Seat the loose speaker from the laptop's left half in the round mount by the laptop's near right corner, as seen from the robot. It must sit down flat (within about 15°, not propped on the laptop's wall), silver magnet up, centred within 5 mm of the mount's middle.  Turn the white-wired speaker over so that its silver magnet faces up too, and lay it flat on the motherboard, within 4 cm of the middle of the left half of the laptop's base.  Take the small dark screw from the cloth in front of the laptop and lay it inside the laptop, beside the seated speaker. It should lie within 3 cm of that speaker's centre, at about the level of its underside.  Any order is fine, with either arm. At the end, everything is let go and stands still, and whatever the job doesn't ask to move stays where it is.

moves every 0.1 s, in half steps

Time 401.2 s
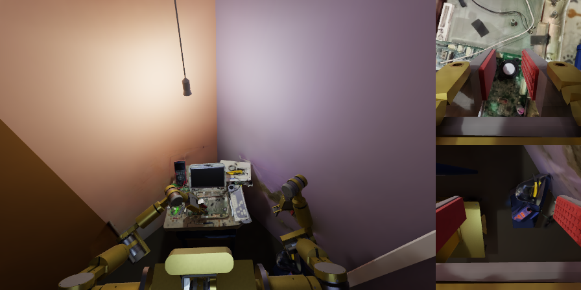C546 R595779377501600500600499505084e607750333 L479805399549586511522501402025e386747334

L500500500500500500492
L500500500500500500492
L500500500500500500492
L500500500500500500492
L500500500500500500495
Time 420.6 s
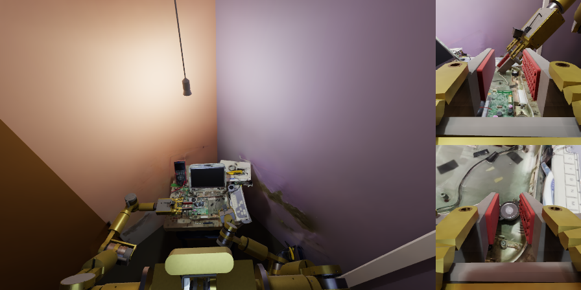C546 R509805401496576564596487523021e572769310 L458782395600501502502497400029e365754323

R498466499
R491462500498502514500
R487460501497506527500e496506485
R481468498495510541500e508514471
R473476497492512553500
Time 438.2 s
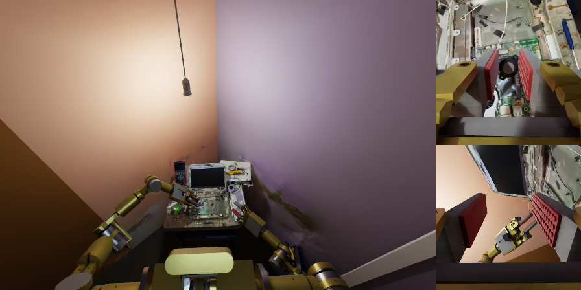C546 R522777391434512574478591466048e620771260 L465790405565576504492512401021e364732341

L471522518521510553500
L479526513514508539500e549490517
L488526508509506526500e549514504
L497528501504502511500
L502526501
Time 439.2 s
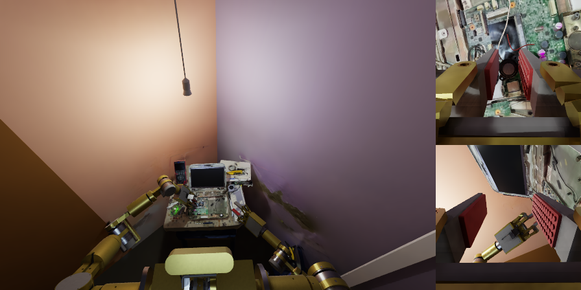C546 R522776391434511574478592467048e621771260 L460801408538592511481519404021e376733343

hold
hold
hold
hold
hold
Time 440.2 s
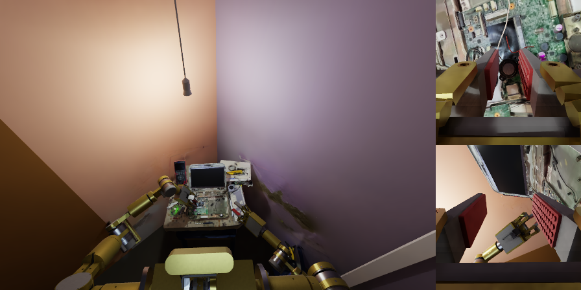C546 R522776391434511574477591466048e621771260 L461802408538592511481520404021e377734343

L504510495e516520489
L505506498
L503504499
hold
hold
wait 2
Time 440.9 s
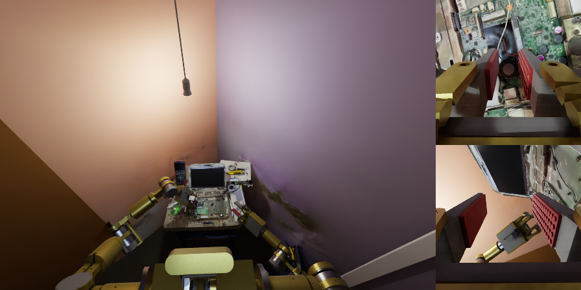C546 R522776391434511574478591466048e621771260 L462803407538592511481520404021e378736342

L500500500500500500514
L500500500500500500505
hold
hold
hold
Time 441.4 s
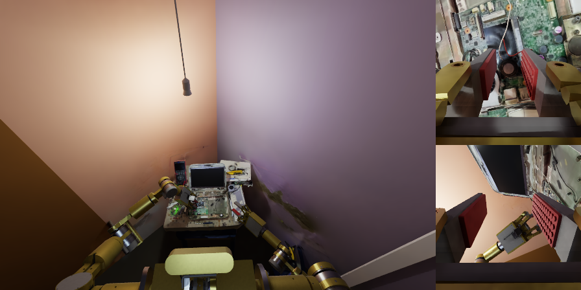C546 R522776391434511574478591466048e621771260 L462803407538592511481520404026e378736342

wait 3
L500496500
L500492500
L498484499500500500510
L497476501500500500510
L491464500500500500528
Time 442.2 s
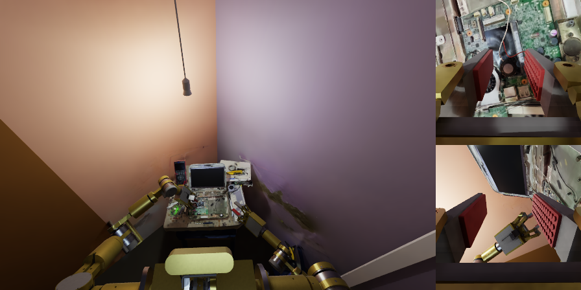C546 R522776391434511574478591466048e621771260 L461799406538592510480519404036e378735342

L486456498500500500523
L480456496500500500519
L476456494500500500507e485496500
L482466497e490500498
L490478498
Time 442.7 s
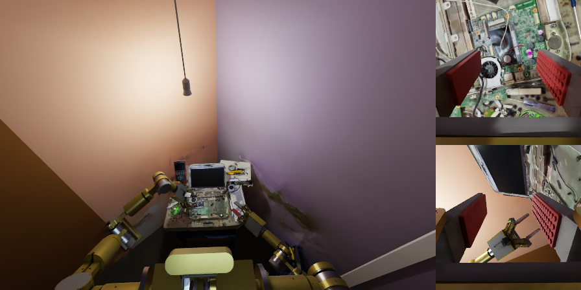C546 R522776391434511574478591466048e621771260 L457789405538592510480519404057e375733343

L496490500
hold
hold
hold
hold
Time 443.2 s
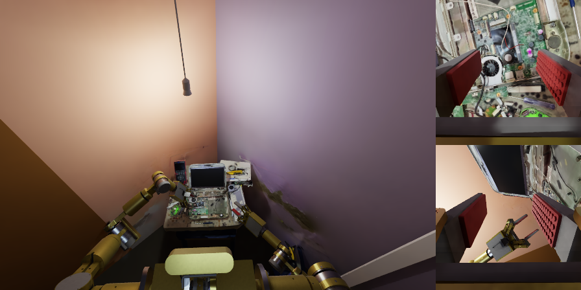C546 R522776391434511574478591466048e621771260 L457788405538592510480519404057e375732343

hold
hold
hold
hold
hold
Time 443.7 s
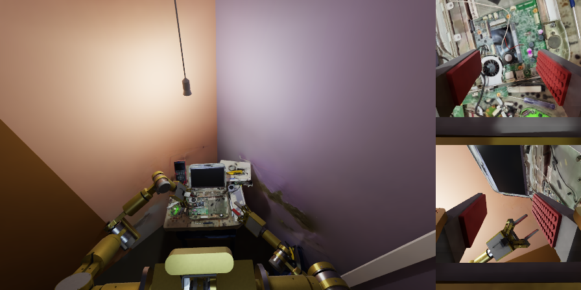C546 R522776391434511574478591466048e621771260 L457788405538592510480519404057e375732343

hold
hold
hold
hold
hold
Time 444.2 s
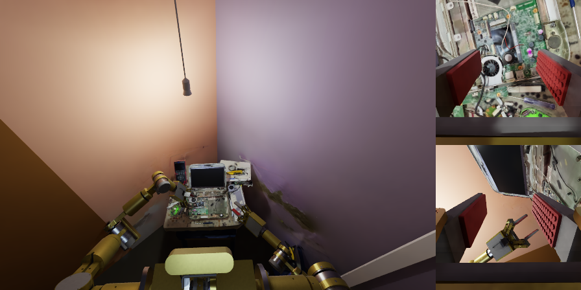C546 R522776391434511574478591466048e621771260 L457788405538592510480519404057e375732343

done
